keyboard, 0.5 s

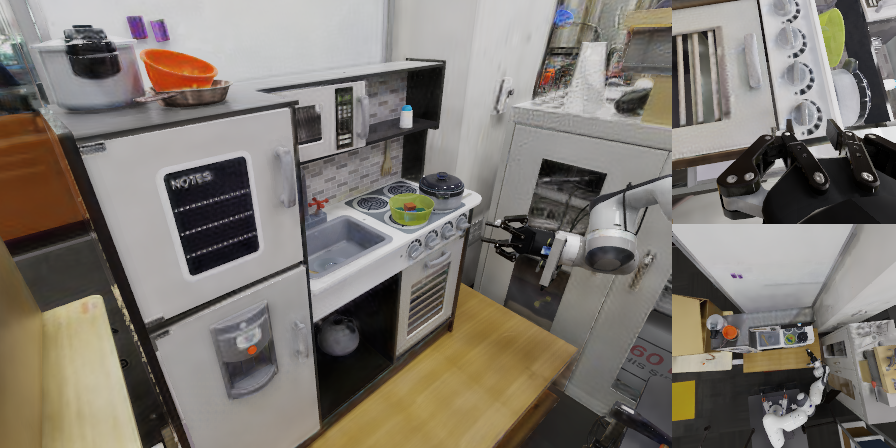R 413 532 898, -92 -7 39, 12 -99 10, 45. Camera 469, -2 48 88, 100 3 0

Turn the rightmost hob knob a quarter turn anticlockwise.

> a26 r1 w12 k1 x23
